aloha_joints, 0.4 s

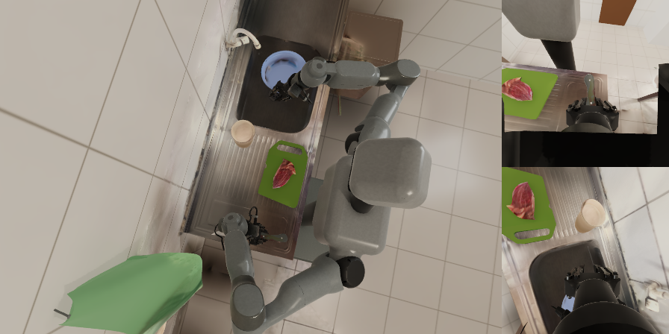R joints 55 -23 -79 127 -3 -31 -74, 361 -431 292, 42 2 -91, 88 -26 40, 31. L joints 121 60 -61 -112 -19 -34 55, 239 182 198, -51 2 -86, -9 99 7, 30. Camera 315 160 1578, 5 -19 -98, -97 -25 0
[2.115, 1.043, -1.058, -1.957, -0.339, -0.600, 0.953, 0.33, 0.958, -0.402, -1.381, 2.210, -0.052, -0.543, -1.297, 0.35]

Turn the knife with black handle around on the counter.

[2.176, 1.106, -1.127, -1.982, -0.305, -0.554, 0.995, 0.00, 0.958, -0.402, -1.381, 2.210, -0.052, -0.543, -1.297, 0.36]
